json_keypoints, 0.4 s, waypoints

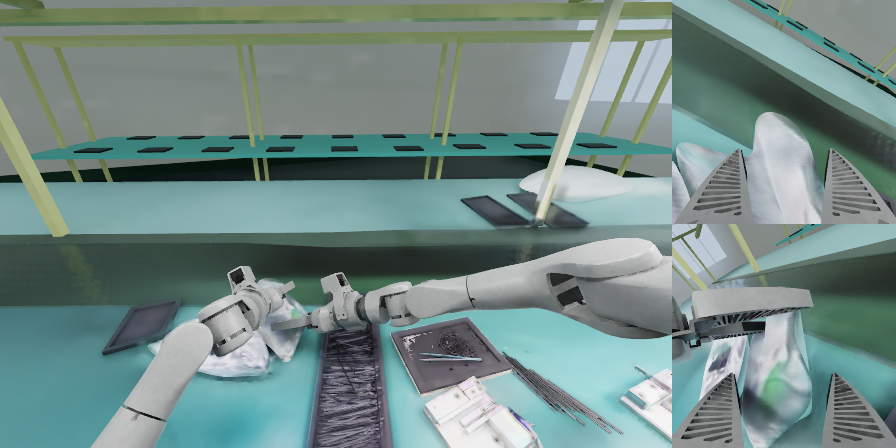R 595 145 58, 35 78 -52, 68 -59 -42, 118. L 659 200 101, 84 -3 -55, 23 -88 41, 108. Base. Camera 37 24 643, 89 -1 -45, -2 -100 -1
{"right": {"points": [552.7, 51.0, 120.0, 547.6, 185.5, 87.3, 642.4, 103.6, 28.5]}, "left": {"points": [558.2, 203.7, 166.6, 673.4, 143.0, 127.0, 643.8, 256.7, 74.9]}, "base": [0.0, 0.0, 0.000]}

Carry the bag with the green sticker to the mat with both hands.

{"right": {"points": [551.6, 52.3, 120.3, 560.3, 175.0, 79.0, 627.6, 116.7, 37.3]}, "left": {"points": [558.2, 203.1, 166.1, 672.5, 143.9, 125.5, 644.6, 253.4, 75.5]}}
